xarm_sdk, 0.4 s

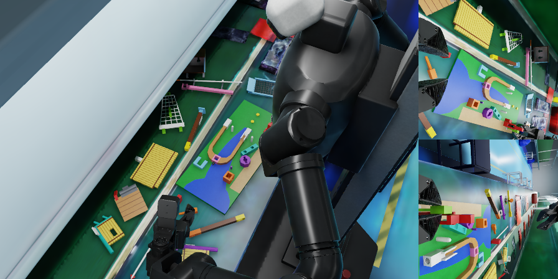R 119 -143 65, 12 95 -27, 99 -12 0, 11. L 233 324 190, 25 -78 -57, -95 -31 0, 30. Camera -68 731 1265, 26 -50 -83, -89 -46 0
right.set_servo_cartesian([119.1, -142.5, 64.7, -179.1, -74.1, 82.2])
right.set_gripper_position(99)
left.set_servo_cartesian([233.5, 323.9, 189.7, 180.0, -55.1, -72.1])
left.set_gripper_position(278)

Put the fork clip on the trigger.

right.set_servo_cartesian([119.4, -143.1, 54.8, -178.9, -73.5, 81.9])
right.set_gripper_position(0)
left.set_servo_cartesian([233.4, 324.1, 189.6, 179.9, -55.0, -72.2])
left.set_gripper_position(274)
